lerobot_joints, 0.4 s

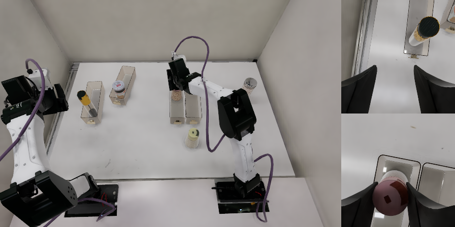R joints 30 125 99 -18 16 14, 508 -54 97, 74 11 -66, 15 -99 0, 48. L joints 27 68 65 -39 13 11, 300 429 231, 75 14 -65, 19 -98 0, 64. Camera -131 -2 849, 52 -2 -85, -2 -100 1
{"right_j1.pos": 29.8, "right_j2.pos": 125.5, "right_j3.pos": 98.7, "right_j4.pos": -17.6, "right_j5.pos": 16.0, "right_j6.pos": 14.2, "right_grip.pos": 49, "left_j1.pos": 27.2, "left_j2.pos": 68.2, "left_j3.pos": 64.8, "left_j4.pos": -38.7, "left_j5.pos": 13.0, "left_j6.pos": 11.1, "left_grip.pos": 65}

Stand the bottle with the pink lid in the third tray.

{"right_j1.pos": 29.8, "right_j2.pos": 125.5, "right_j3.pos": 98.9, "right_j4.pos": -17.6, "right_j5.pos": 16.0, "right_j6.pos": 14.2, "right_grip.pos": 75, "left_j1.pos": 27.2, "left_j2.pos": 68.2, "left_j3.pos": 64.8, "left_j4.pos": -38.7, "left_j5.pos": 13.0, "left_j6.pos": 11.1, "left_grip.pos": 66}
